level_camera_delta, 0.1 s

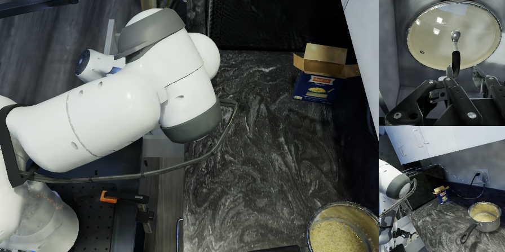R -70 1074 744, 57 81 14, -25 0 97, 34. Camera 981, 0 84 54, 100 0 0

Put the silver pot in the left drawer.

R491444502498502497501
